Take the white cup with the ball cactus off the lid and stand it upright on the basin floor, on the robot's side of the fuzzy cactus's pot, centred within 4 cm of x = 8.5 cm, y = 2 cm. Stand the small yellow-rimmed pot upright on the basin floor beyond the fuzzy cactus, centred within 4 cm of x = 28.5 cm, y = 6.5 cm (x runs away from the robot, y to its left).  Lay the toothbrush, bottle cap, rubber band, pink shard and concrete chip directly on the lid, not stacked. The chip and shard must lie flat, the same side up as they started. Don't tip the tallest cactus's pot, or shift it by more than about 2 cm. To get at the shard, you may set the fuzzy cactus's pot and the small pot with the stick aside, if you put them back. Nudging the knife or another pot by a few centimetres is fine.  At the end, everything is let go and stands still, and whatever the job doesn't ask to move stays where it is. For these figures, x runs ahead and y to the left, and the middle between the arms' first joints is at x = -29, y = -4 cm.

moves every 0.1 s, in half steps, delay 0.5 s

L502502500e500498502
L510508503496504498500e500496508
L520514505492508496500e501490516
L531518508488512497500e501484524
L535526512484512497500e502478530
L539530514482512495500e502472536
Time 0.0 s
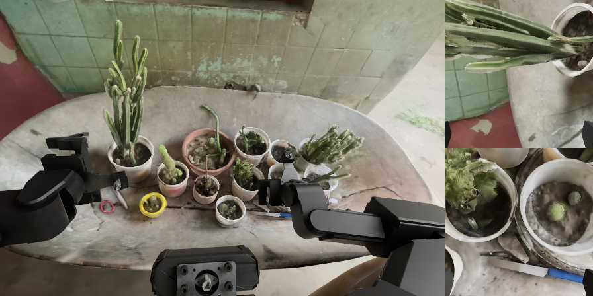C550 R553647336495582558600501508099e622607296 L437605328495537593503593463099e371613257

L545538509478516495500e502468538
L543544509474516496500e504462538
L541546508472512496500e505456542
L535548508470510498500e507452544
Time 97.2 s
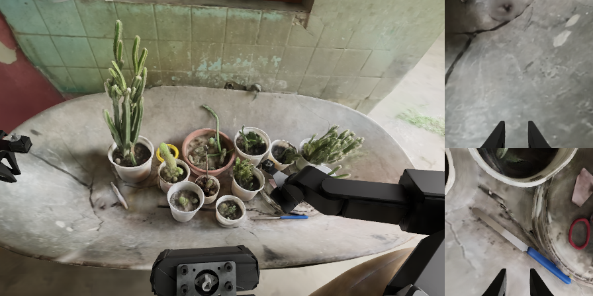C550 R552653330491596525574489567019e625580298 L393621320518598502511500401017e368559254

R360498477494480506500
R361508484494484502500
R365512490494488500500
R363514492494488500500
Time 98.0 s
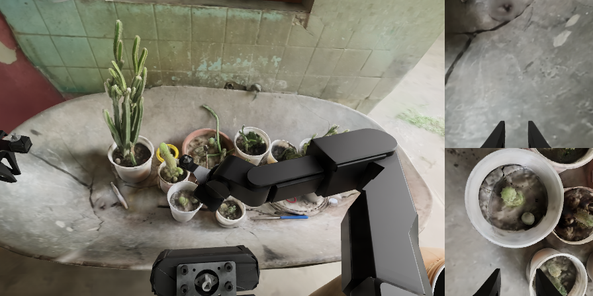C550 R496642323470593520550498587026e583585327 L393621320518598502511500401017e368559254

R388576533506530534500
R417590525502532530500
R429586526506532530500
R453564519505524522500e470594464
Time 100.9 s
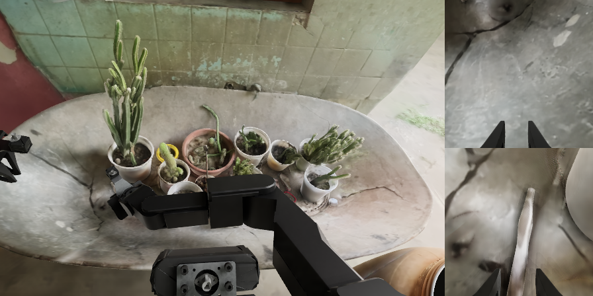C550 R435671335445573540565507575026e534622321 L393621320518598502511500401017e368559254

R502506498
R502504498498500498473
R502504496498500498473
R500504496498500498487
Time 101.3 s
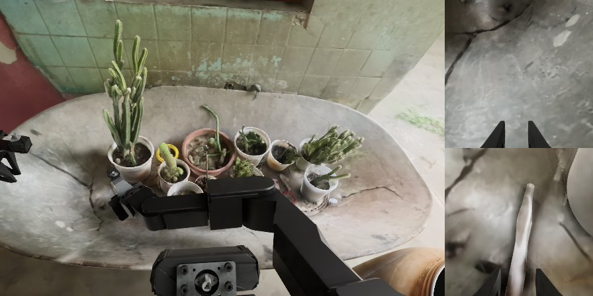C550 R435672335445573540566508575026e534623321 L393621320518598502511500401017e368559254

R500504496498498500490
R500502496498498500490
R504502500498500498490
R504502500
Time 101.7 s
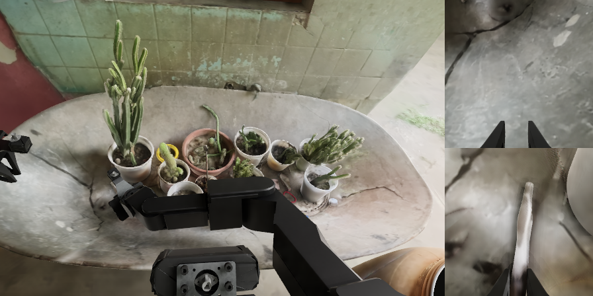C550 R435673336446574540566508575012e534623320 L393621320518598502511500401017e368559254

hold
hold
hold
R502476498
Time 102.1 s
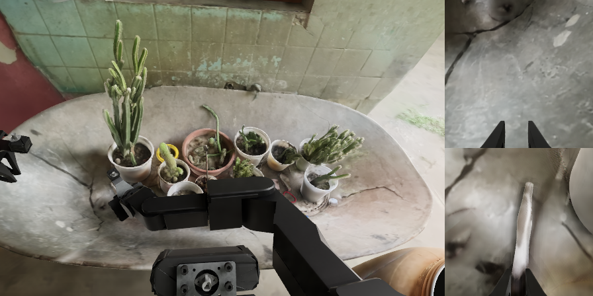C550 R435673335445573540565508575011e534623320 L393621320518598502511500401017e368559254

R502450494
R509424485500494498490
R519406483500488494490
R552400473495476482490
R588408469490468471490
R613410479496470472490
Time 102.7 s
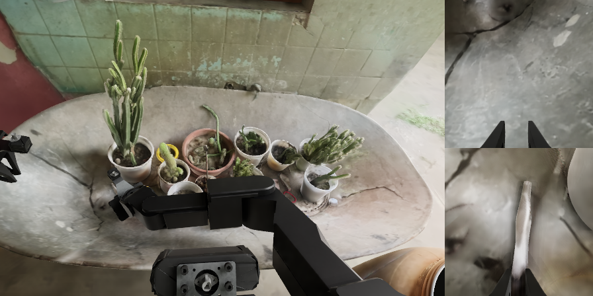C550 R436673335447575539566508575010e534623321 L393621320518598502511500401017e368559254

R619418475501472476490
R631442480504484492490
R640458495510496505490
R652476503511506513490
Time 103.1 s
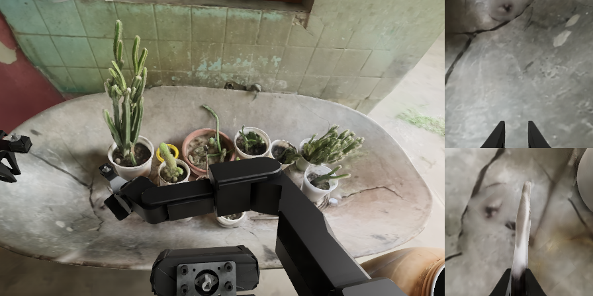C550 R443658326454585525557507582010e537609327 L393621320518598502511500401017e368559254

R649480509513512519490e678520461
R649486505511512521490e683524441
R646492501509514521490
R651492509513516517490
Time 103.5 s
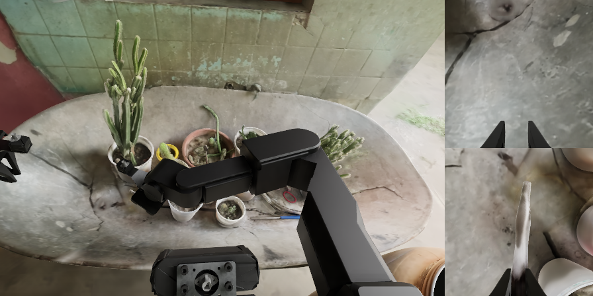C550 R467646321464592517545501589010e556593331 L393621320518598502511500401017e368559254

R647494513513516515490
R649514517511520509490
R648524523510522505490
R646536525508522500490
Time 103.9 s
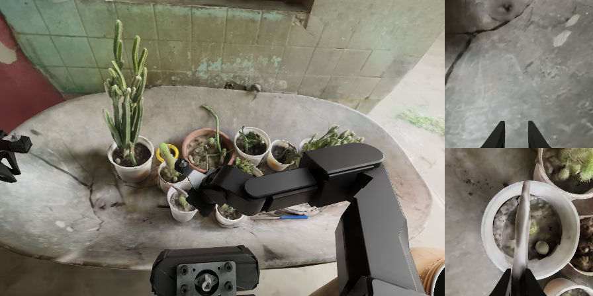C550 R496644323456586526552500586010e590595323 L393621320518598502511500401017e368559254

R650544531506524496490
R653550537506526494490
R656554534504526492490
R637558540504524492490
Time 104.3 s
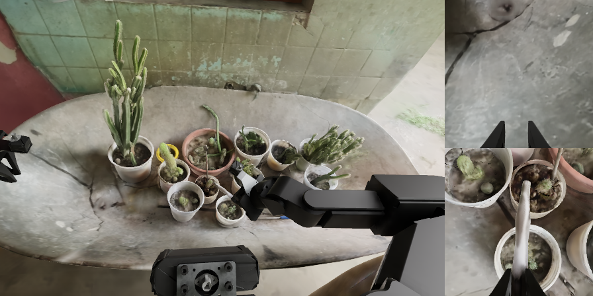C550 R524646325451579536560500580010e621593302 L393621320518598502511500401017e368559254

R621562549505522492490
R574568558504512494490
R548572563502510494490
R514566563504504498490
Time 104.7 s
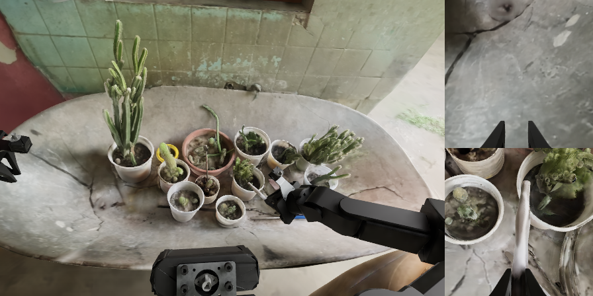C550 R550654329455578544569499572010e636587281 L393621320518598502511500401017e368559254

R487558553
R494540532
R501526518e493524510
R504518508e498518500
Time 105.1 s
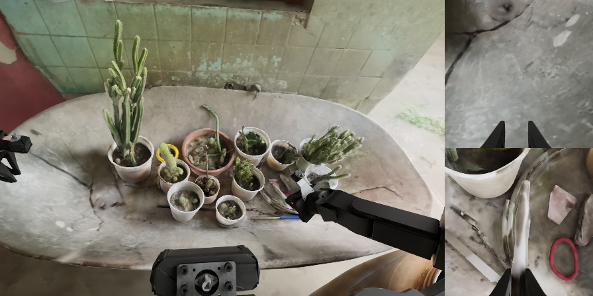C550 R567664336462579549576496565010e638585275 L393621320518598502511500401017e368559254

R500516508
R497504512
R496498508
R496496508
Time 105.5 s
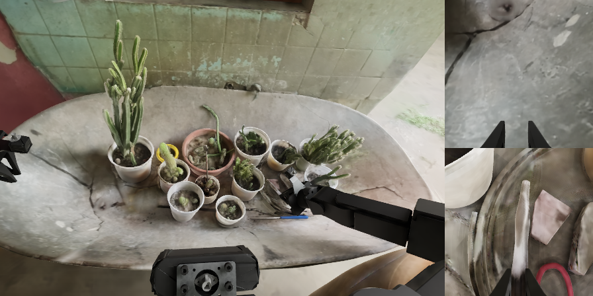C550 R567676346463579550577496563010e634592284 L393621320518598502511500401017e368559254

R496496506
R496496506
R496496508
R496496506
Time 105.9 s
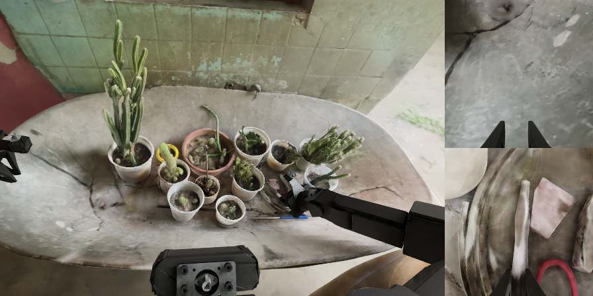C550 R568679346464579549578496563010e634594284 L393621320518598502511500401017e368559254

R496496504
hold
hold
hold
R498500498500498500491
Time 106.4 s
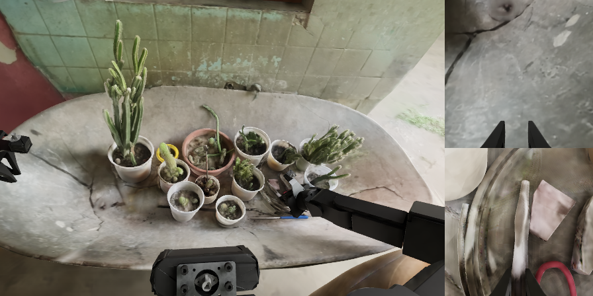C550 R568679346464579550577495563010e633594284 L393621320518598502511500401017e368559254

R496500498500494500491
R496500496500492500491
R500502500500492498491
hold
R504500504
R502498504
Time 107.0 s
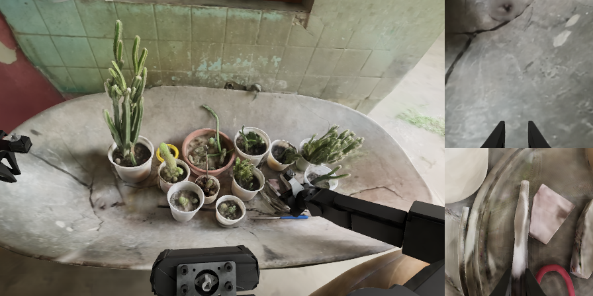C550 R567678346463578550576495564010e633595284 L393621320518598502511500401017e368559254

hold
hold
hold
hold
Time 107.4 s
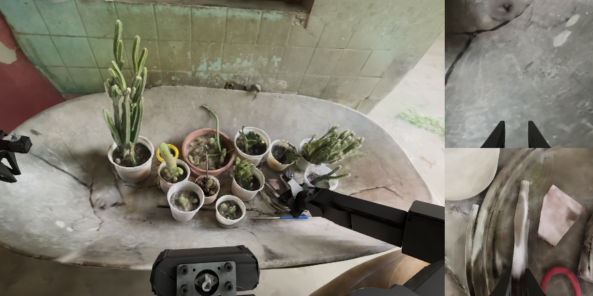C550 R567679346461578548574495567010e633595284 L393621320518598502511500401017e368559254

hold
hold
R500500500500500500514
R500500500500500500507
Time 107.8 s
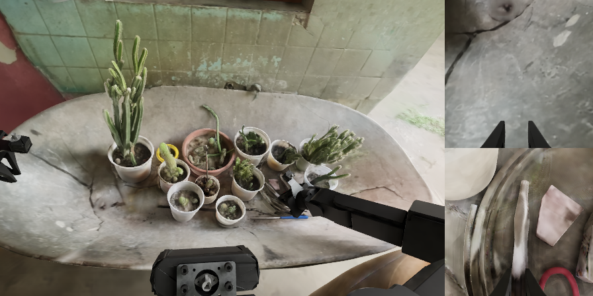C550 R567679346461579548574495568010e633594284 L393621320518598502511500401017e368559254

hold
hold
hold
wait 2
R507480490
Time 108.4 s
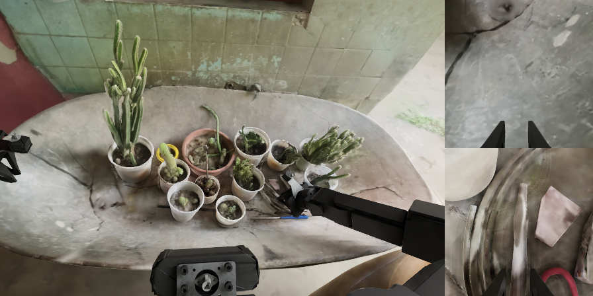C550 R567679346461578548573495568018e633594284 L393621320518598502511500401017e368559254

R515460479
R528436466500506500500
R543426457500514500500
R549410445500522502518
R552400435498528500518
R574404435496522502518
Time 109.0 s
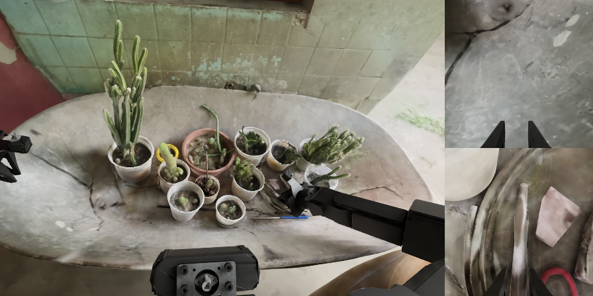C550 R567678346461579548573494568017e633594284 L393621320518598502511500401017e368559254

R591412446496512504509
R626436470498504502500
R641454487498496504500
R657484514494478504500
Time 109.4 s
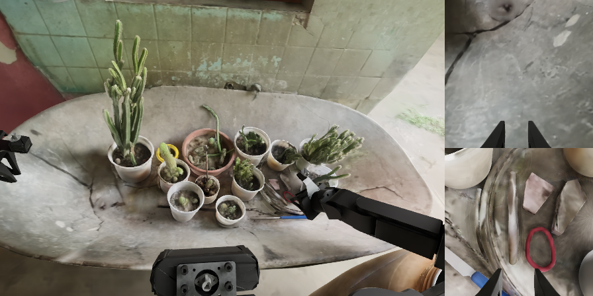C550 R575664337468580551580494560029e640584271 L393621320518598502511500401017e368559254

R660496534494456504500
R654516559494448500500
R624524569490436505500
R597544578488436505500
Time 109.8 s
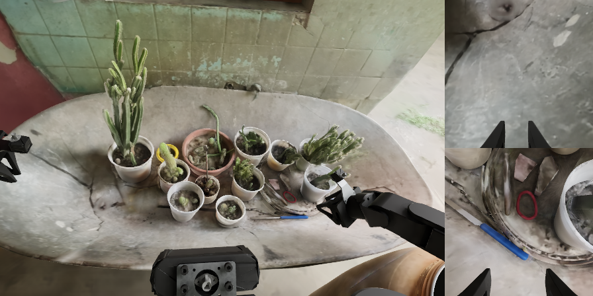C550 R587651327465581548580499560041e644572251 L393621320518598502511500401017e368559254

R585556585486440505500e434564700
R534574592487470511500e421552683
R499594574482476505500e410548670
R476580568490490503500e422544629
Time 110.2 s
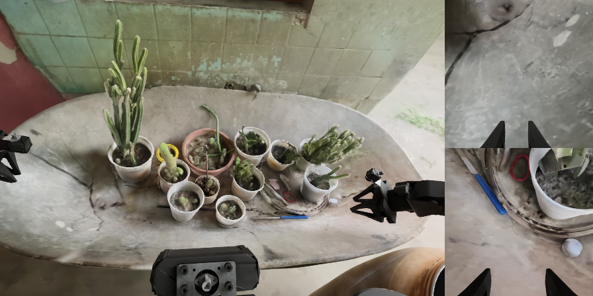C550 R611650327449581527555507583041e644572252 L393621320518598502511500401017e368559254

R473560542
R510522505500506498500
R527516488496508494500
R511510487
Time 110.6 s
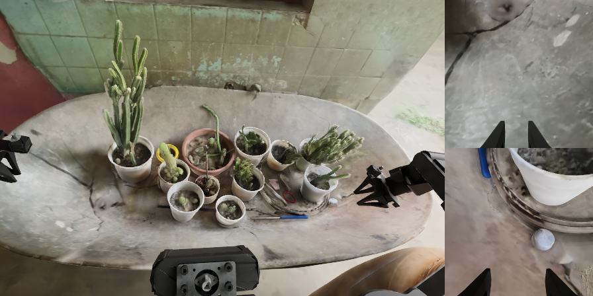C550 R623663340441580501518512598041e635584282 L393621320518598502511500401017e368559254

R507508490
R507508488
R505508490
R504506492
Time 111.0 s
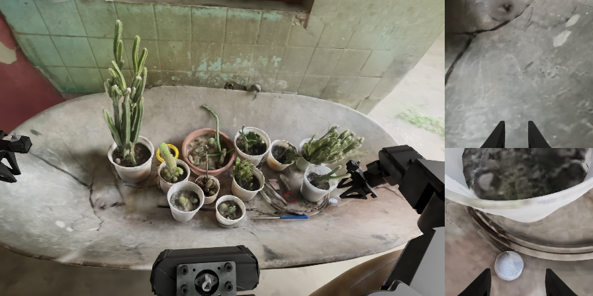C550 R618672349440580498515514598041e625590298 L393621320518598502511500401017e368559254

R502502496
R502500498
hold
hold
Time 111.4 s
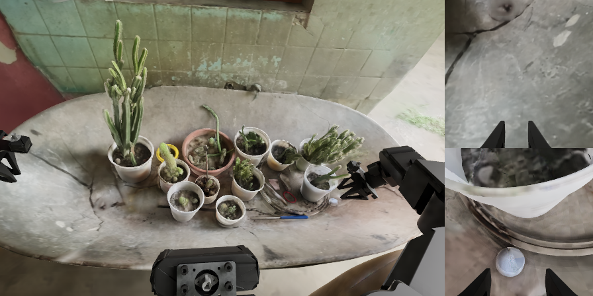C550 R619672349441581498516514598041e625590298 L393621320518598502511500401017e368559254

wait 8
R496508498502512500500
R490514497502522498500
R488518493502528500500
R482516499502532500500
R484514499502528500500
R490514495502524498500e520496467
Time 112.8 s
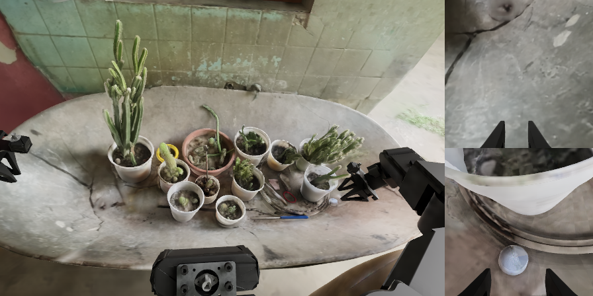C550 R619674348441581498518515597041e626591297 L393621320518598502511500401017e368559254

R494508494500510498500e509488487
R497508484496496496500
R492496506
R491494511
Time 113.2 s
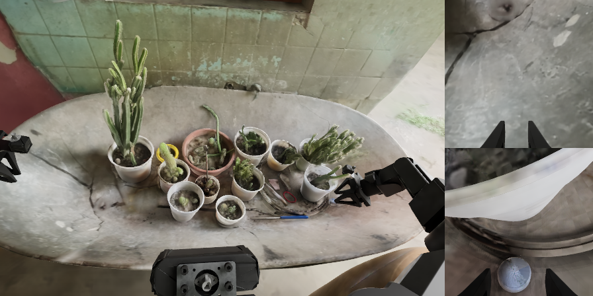C550 R616677348443582511540515591041e631596287 L393621320518598502511500401017e368559254

R493500508
R493504508
R494510506
R496514504
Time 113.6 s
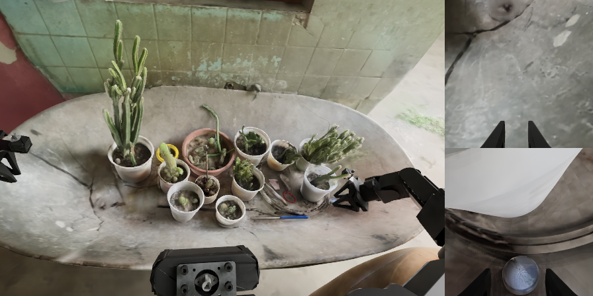C550 R616680346445582515547515587041e634596283 L393621320518598502511500401017e368559254

R494514506
R492516504
R488516505
R488516505
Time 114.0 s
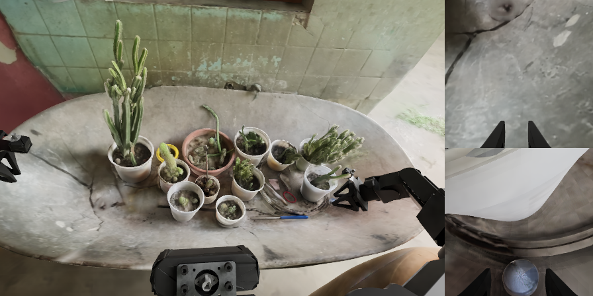C550 R616679346444581516547515587041e634596283 L393621320518598502511500401017e368559254

R488516503
R488514503
R488512503498496498477
R488510503500496498477
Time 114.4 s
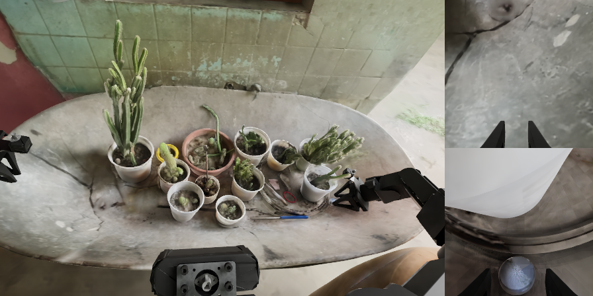C550 R617680347445581517547514587041e634596283 L393621320518598502511500401017e368559254

R488510505500498500488
R490508503498498500494
R494506498498498500494
R494504500500498500494
